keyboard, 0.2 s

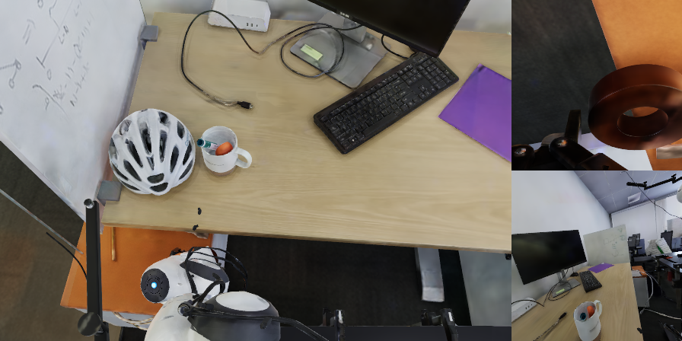R -140 1173 317, 18 90 40, -91 1 40, 87. Camera 965, 1 89 46, 100 -1 0

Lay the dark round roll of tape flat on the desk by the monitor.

> d1 w1
